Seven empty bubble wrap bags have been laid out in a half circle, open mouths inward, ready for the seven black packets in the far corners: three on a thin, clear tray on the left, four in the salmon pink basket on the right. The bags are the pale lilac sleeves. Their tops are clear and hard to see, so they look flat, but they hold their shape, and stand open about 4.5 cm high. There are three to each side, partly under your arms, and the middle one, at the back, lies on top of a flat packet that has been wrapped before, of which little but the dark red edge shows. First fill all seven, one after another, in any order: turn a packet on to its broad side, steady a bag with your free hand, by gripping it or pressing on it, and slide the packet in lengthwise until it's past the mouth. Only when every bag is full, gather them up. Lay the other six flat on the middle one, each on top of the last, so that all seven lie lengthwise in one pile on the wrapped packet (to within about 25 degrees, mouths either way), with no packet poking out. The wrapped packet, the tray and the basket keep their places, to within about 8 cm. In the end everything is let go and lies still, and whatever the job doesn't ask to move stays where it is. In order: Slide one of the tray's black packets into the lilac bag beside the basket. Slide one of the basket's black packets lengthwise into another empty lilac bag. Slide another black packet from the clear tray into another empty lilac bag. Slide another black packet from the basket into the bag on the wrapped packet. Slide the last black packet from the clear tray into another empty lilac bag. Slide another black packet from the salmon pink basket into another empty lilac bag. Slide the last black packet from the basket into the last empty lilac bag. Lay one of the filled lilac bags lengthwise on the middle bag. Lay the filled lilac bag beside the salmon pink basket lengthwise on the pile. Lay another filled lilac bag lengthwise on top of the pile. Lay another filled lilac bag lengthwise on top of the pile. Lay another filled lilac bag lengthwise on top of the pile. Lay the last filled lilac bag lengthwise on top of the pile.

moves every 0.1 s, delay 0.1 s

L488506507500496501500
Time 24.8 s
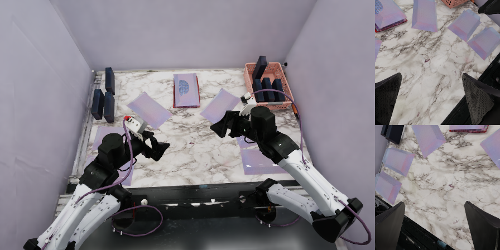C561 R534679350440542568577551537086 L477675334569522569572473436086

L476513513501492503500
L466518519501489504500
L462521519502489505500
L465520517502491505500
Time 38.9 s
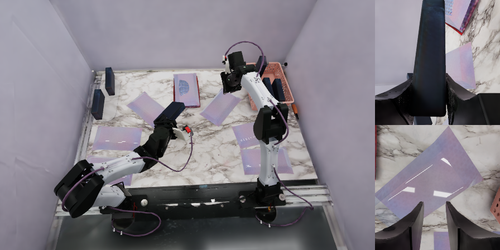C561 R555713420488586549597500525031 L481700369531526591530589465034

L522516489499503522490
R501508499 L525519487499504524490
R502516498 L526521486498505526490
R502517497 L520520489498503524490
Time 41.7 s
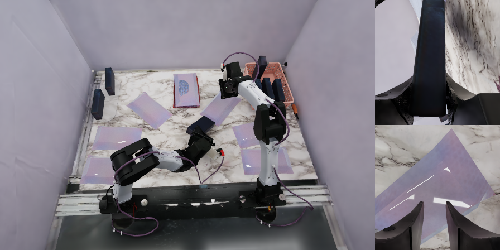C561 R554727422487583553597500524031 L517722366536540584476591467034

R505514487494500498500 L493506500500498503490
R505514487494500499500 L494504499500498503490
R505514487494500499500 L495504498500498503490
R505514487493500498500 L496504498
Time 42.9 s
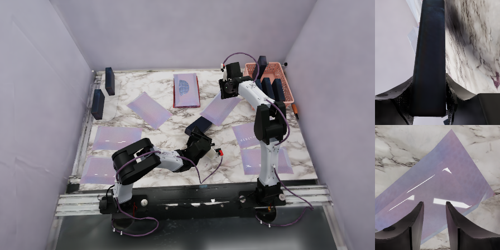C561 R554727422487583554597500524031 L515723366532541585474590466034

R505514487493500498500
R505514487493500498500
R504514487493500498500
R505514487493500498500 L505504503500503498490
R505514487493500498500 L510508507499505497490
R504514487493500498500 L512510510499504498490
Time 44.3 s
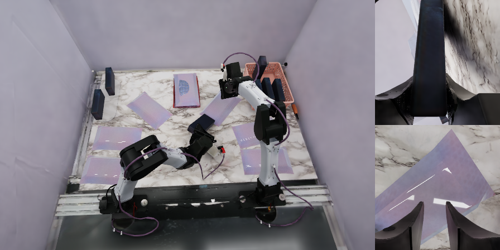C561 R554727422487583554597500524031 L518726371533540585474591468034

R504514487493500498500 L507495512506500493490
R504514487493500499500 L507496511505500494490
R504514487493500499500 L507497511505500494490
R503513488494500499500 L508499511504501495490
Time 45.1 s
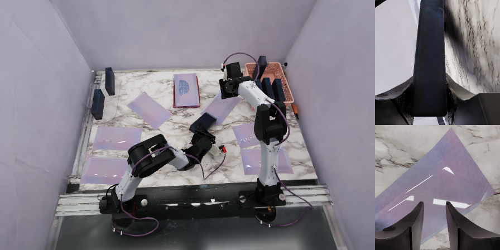C561 R554727422487583555597499524031 L521728373535532588479594474034

R503513488493500499500 L505497508
R503513488493500499500 L505497508
R503513488493500499500 L504497507
R503513488493500499500 L503497504
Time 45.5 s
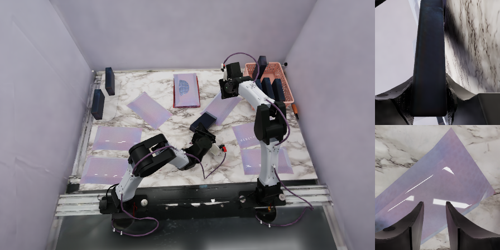C561 R554727422487583555597499524031 L521728374535531588480595474034

R503513488493500499500 L503497502
R503513488493500499500 L503497500
R503513488493500499500 L503497500
R503513488493500499500 L502497500
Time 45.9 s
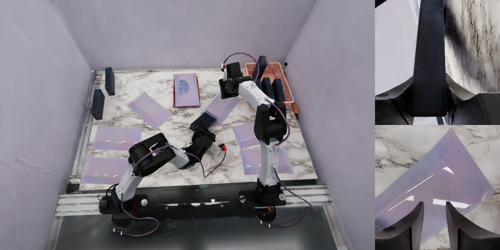C561 R554727422487583555597499524031 L521728375536531588480595474034

R503513488493500499500 L501497500
R503513488493500499500 L500498500
R503512488493500499500 L500498500
R503513488493500499500 L500498500
R503513488493500499500 L500498500
R503513488493500499500 L500498500
R503513488493500499500 L500498500
R503513488493500499500 L500498500
R503513488493500499500 L500498500
R503513488493500499500 L500498500
R503513488493500499500 L500498500
R503513488493500499500
R503512488494500499500 L500498500
R503513488493500499500
R503513488493500499500 L500498500500500499540
R503513488493500499500 L500498500500500499540
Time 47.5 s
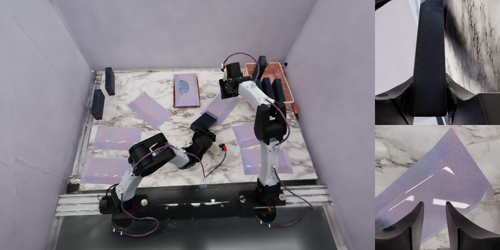C561 R554727422487583555597499524031 L522728375536532588480595474034

R503512488493500499500 L500498500500500499540
R503513488493500499500 L500498500500500500514
R502513488493500499500 L500498500500500500509
R503513488493500499500 L500499500500500500506
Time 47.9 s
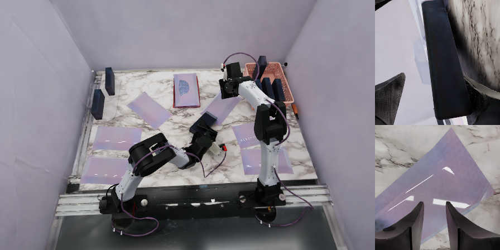C561 R554727422487583555597499524031 L522727375536531588480595474079

R503513488493500499500
R503513488493500499500
R503513488493500499500
R503513488493500499500 L499506499494500505500
R502513488493500499500 L499513499487500510500
R503513488493500499500 L500516500481500514500
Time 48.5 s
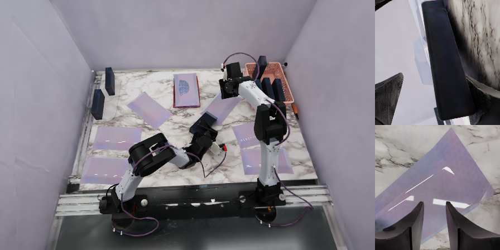C561 R554727422487583555597499524031 L522728375536533587479594473082

R503512488493500499500 L500518501478500516500
R503513488493500499500 L497526500476500519500
R503513488493500499500 L493537498474500521500
R503513488493500499500 L493535498476500520500
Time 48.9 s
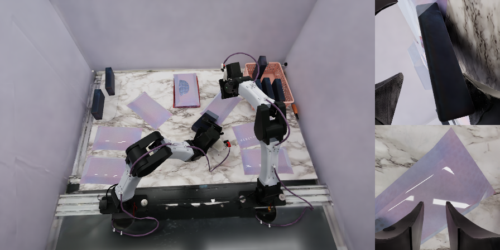C561 R554727422487583555597499524031 L525726378532548582470587461082

R503513488493500499500 L495532500477500518500
R502513488493500499500 L490522489486499511500
R503513488493500499500 L485512478493499505500
R503513488493500499500 L478509469498499501500
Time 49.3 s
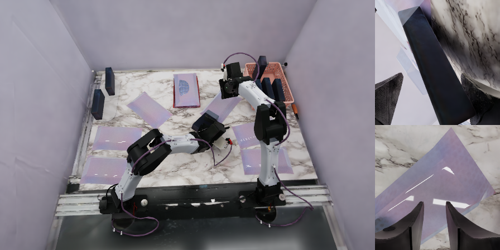C561 R554727422487583555597499524031 L525729378525562574461576449083

R503512488493500499500 L474507464
R503513488493500499500 L476499466503500496500
R503512488493500499500 L479495468507499492500
R502512488493500499500 L479494474513499488484
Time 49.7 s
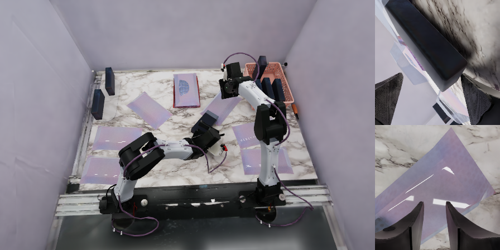C561 R554727422487583555597499524031 L518729369525562574461576449083

R503513488493500499500 L481493479518498486484
R503513488493500499500 L481504481516498487473
R503513488493500499500 L481511483514499491484
R502512488493500499500 L483512485510499493488
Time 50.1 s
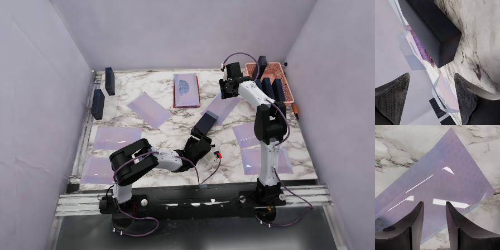C561 R554727422487583555597499524031 L512728362532549581471587460058

R503512488493500499500 L487511488508499495500
R502513488493500499500 L494512495505499498500
R503513488493500499500 L499515500
R503513488493500499500 L500518503500500504500
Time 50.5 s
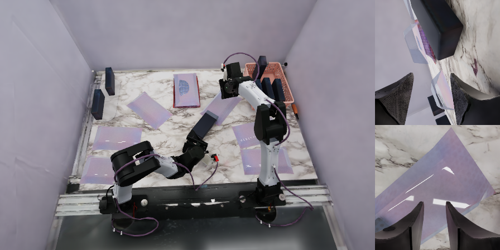C561 R554727422487583555597499524031 L510727361535538586479592468052

R503513488493500499500 L500518501499501505500
R502513488493500499500 L502515502499501505500
R503512488493500499500 L503514504499501504500
R503512488493500499500 L504516506498500504500
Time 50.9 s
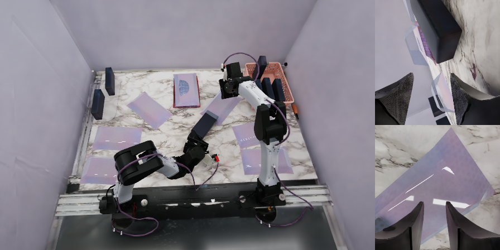C561 R554727422487583555597499524031 L512727361535537586479593469052

R503513488493500499500 L503518507498500504500
R503513488493500499500 L500518506497500505500
R503513488493500499500 L498519503497501505500
R502513488493500499500 L497518501497501505500
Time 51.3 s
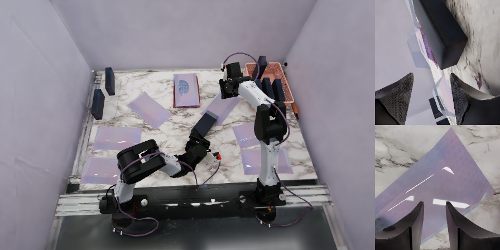C561 R554727422487583555597499524031 L513727363535536587480593470052

R503512488493500499500 L497519499497501505500
R503513488493500499500 L498519499497501505500
R503513488493500499500 L498519499497501505500
R503513488493500499500 L498517499497501505500
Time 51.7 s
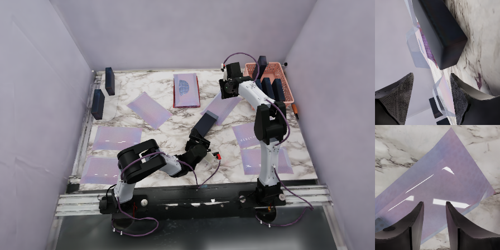C561 R554727422487583555597499524031 L513728363534537586479593469052

R503513488493500499500 L498510499498501503500
R502512488493500499500 L499504500
R503513488493500499500 L499502500
R503513488493500499500 L499502499
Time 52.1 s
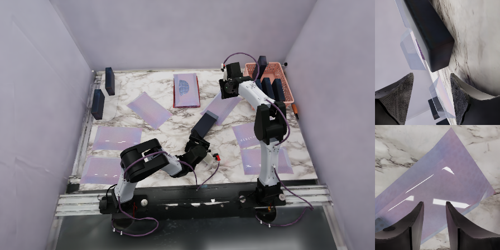C561 R554727422487583555597499524031 L513731363534539585476592468052

R503513488493500499500 L499502499
R503513488493500499500 L499501499
R502512488494500499500 L499501499
R503513488493500499500 L499501499
R503513488493500499500
R503513488493500499500
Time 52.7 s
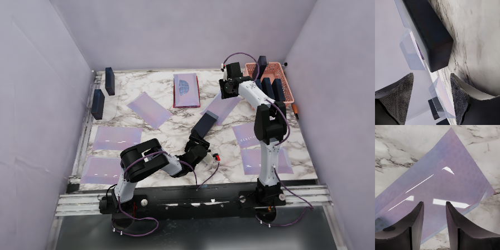C561 R554727422487583555597499524031 L513731363534540585476591467052

R503513488493500499500
R502513488493500499500
R502512488493500499500 L511498507501503498500
R503512488493500499500 L522496514502507497500
R503512488493500499500 L529494523503510494500
R503513488493500499500 L531492529504511492500
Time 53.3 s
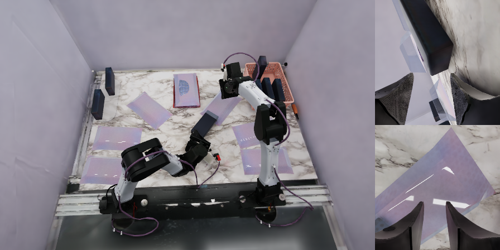C561 R554727422487583555597499524031 L515732365536540584474591468052

R503513488493500499500 L529490530505512490500
R503512488493500499500 L530489530505512489500
R503513488493500499500 L531487529506513488500
R503513488493500499500 L533486529506513488500
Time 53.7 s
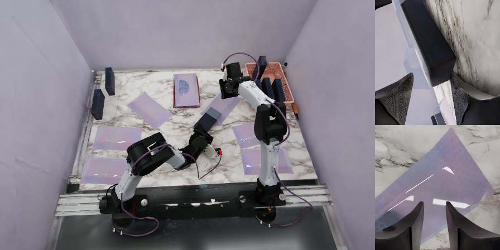C561 R554727422487583555597499524031 L520733374544537582476593471052

R503512488493500499500 L532485528507514488500
R503512488493500499500 L532485528507514489500
R503513488493500499500 L531485528507514489500
R502513488493500499500 L531485528508514489500
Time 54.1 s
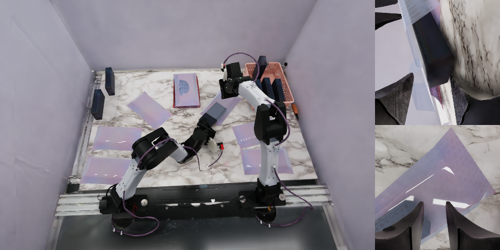C561 R554727422487583555597499524031 L527733383554532578480595475052

R503513488493500499500 L529486527507512490500
R503513488493500499500 L525488524506511491500
R503513488493500499500 L521490519505509493500
R503513488493500499500 L517491515505507495500
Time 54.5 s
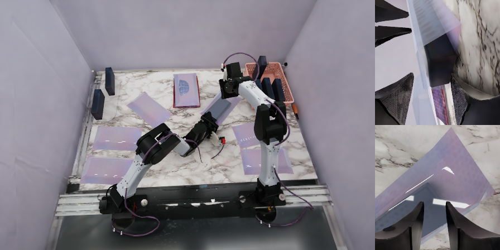C561 R554727422487583555597499524031 L533732391562525574484597480052

R502513488493500499500 L515491512504505495500
R503513488493500499500 L513491510503503496500
R503513488493500499500 L511492510503502496500
R503513488493500499500 L509492510502501497500
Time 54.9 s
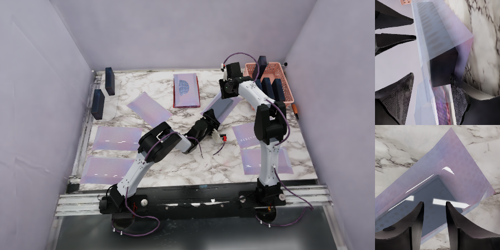C561 R554727422487583555597499524031 L537731395565522572486598483051

R503513488493500499500 L508494510502501497500
R502513488493500499500 L507495510
R502513488493500499500 L506497508
R503513488493500499500 L504498505
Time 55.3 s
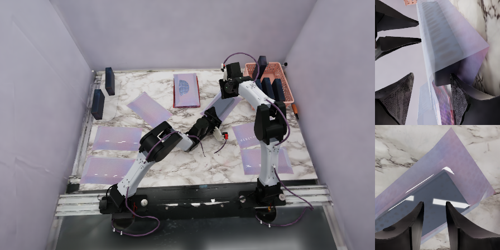C561 R554727422487583555597499524031 L539730397565520573487598484051

R503512488493500499500 L503498503
R503512488493500499500 L503498502
R503513488493500499500 L503498502
R503513488493500499500 L503498502
R502513488493500499500 L503498502
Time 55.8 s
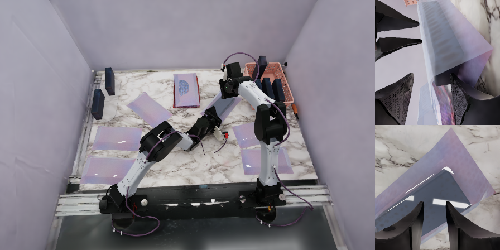C561 R554727422487583555597499524031 L539730398566520573487598485051

R502513488493500499500 L502498502
R502512488494500499500
R503513488493500499500
R503513488493500499500
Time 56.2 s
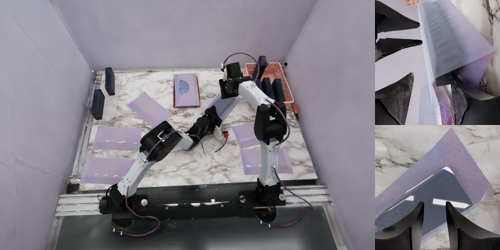C561 R554727422487583555597499524031 L539730398566520572488598485051

R503513488493500499500 L492499489
R502513488493500499500 L482500477
R503513488493500499500 L473500465
R503513488493500499500 L476495469
R503512488493500499500 L477489467
R502513488493500499500 L479482466
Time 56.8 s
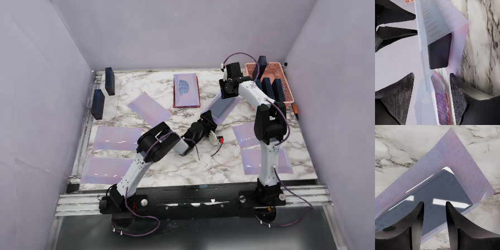C561 R554727422487583555597499524031 L533731392567519572487598486050

R503513488493500499500 L474477459
R502512488493500499500 L473464468498496496500
R503513488493500499500 L476450478497493493500
R503513488493500499500 L478448487497491491500
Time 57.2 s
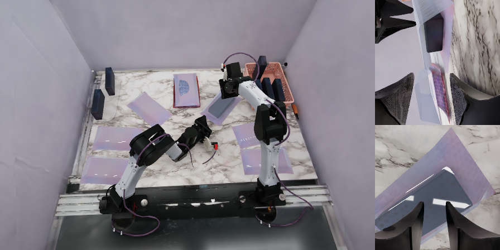C561 R554727422487583555597499524031 L526728383567523571485597483050

R502513488493500499500 L472463495491487491500
R503512488493500499500 L465485500486483491500
R502512488493500499500 L459504505480480492500
R503512488493500499500 L453509509478478492500
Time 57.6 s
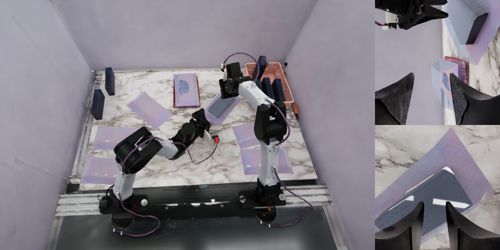C561 R554727422487583555597499524031 L522713383564517575498598480050

R503513488493500499500 L450506511478476491500
R503513488493500499500 L451500511479476489500
R503513488493500499500 L454496510480476488500
R502513488493500499500 L456493511481476487500
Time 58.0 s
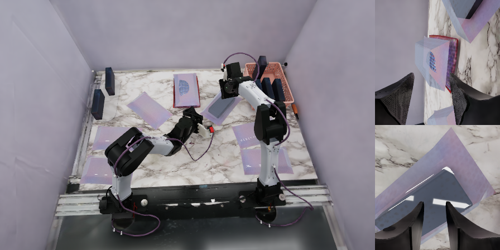C561 R554727422487583555597499524031 L511715387551528581510592462050

R502513488493500499500 L457491511481476487500
R503513488493500499500 L457491510481476487500
R503513488493500499500 L457492509481476487500
R502513488493500499500 L457493507481476487500
